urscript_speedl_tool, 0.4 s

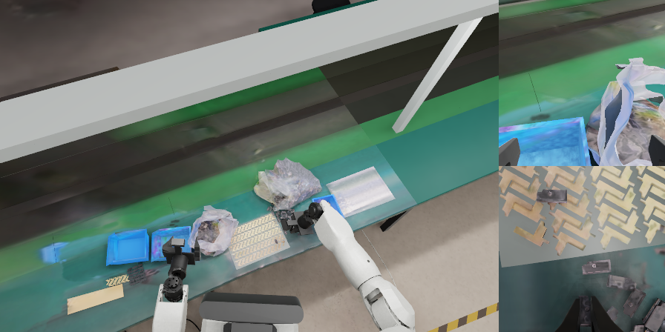R 207 1410 471, -39 92 -10, -25 -1 97, 8. L -231 1256 384, 3 38 92, 100 1 -3, 89. Camera 1430, 1 87 49, 100 -1 0

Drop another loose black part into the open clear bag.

speedl(in_tool([0.019, -0.007, -0.017, -0.01, 0.00, 0.00]), a=5) # right
rq_move(255) # right
speedl(in_tool([0.000, 0.000, 0.000, 0.00, 0.00, 0.00]), a=5) # left
rq_move(2) # left
